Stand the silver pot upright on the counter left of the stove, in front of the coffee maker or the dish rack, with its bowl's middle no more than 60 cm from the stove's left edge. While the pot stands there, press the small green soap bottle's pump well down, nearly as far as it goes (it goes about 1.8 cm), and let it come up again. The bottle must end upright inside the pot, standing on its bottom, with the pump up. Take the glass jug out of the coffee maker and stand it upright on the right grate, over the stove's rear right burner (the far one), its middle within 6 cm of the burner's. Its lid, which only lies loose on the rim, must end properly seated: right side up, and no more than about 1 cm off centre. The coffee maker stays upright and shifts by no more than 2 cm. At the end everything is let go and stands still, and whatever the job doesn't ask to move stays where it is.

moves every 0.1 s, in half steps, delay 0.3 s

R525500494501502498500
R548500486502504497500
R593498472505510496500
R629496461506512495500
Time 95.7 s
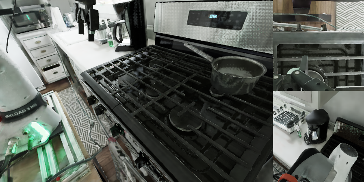C537 R445535382470595493439487578088e377434315

R656494455506512495495
R670494453506512495495
R678496453505512496494
R681496455505512496500
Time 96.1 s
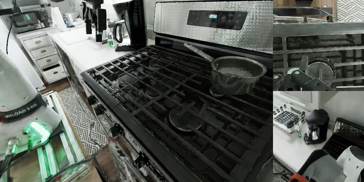C537 R459535378473596498444486581087e381433318

R682498454505512496500
R682498454505512496500
R684498455505512496495
R683496459506514495495
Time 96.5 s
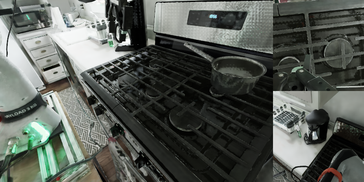C537 R483535371476597505450483585080e393431324

R683496462508514496494
R683496462509514494500
R684498461509512494500
R686498459509512494500
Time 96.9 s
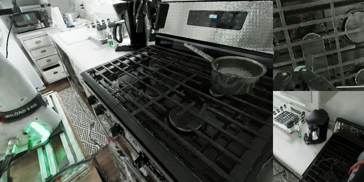C537 R507534363481598510457483589075e409431331

R686498459511512496495
R684496458510512497495
R684496458510512497495
R684496458510512497500
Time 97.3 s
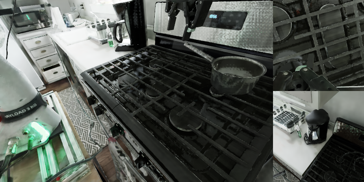C537 R532534356486598516464480591072e426436337

R676496459510510497500
R669496461507508498500
R643496469507506498500
R618496479506504499500
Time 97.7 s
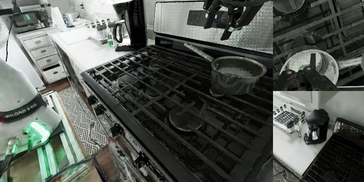C537 R556534349491597522472477593067e444446340

R580496493
R550492500
R528490506
R517486508
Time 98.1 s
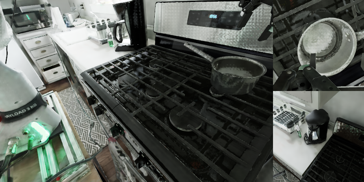C537 R573535344493597524475475594067e457458339

R512484507
R509486504
R509490502
R507494500
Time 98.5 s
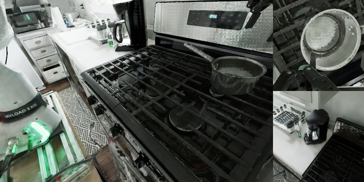C537 R575535344493597524474475593067e461462338

R504498501
hold
hold
hold
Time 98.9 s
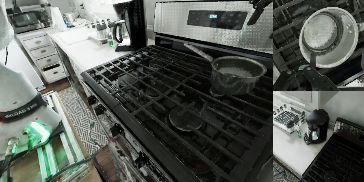C537 R577533344493597525475474593067e462463338

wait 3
R503522490500500500492
R508546479500498500492
R517586458500498500486
R528618443500496497491
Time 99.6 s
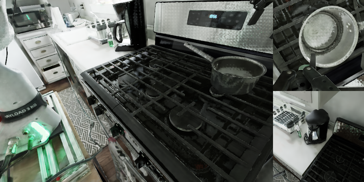C537 R577534345493596525475474593064e463465337

R530630447501494496489
R527632458501494496495
R518620483501494496500
R509606504499494494500
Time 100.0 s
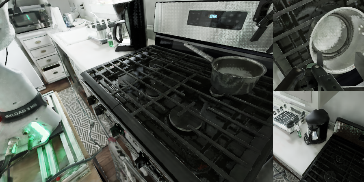C537 R579547338491596525477474594048e466469336

R504582515500492493500
R498566519500492493500
R496538512499494494500
R495518504499494494500
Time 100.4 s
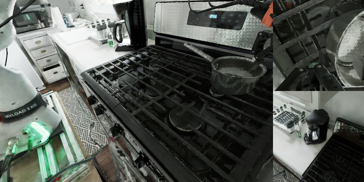C537 R581565336491596525477473594045e470476335

R496506499501494496500
R497502498501494496500
R497502498501494496460
R495502496501496496460
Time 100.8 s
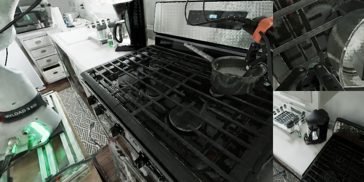C537 R581569338491596525476473593045e470477336

R495502496500496497460
R491500498500498497469
R493496500498498499479
R493492502500500500488
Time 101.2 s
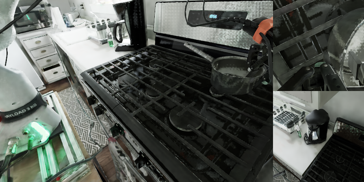C537 R581570338492596525474474593022e470477336

R495490504500500500494
R496490502500500500494
R496490502500500500494
R497490500
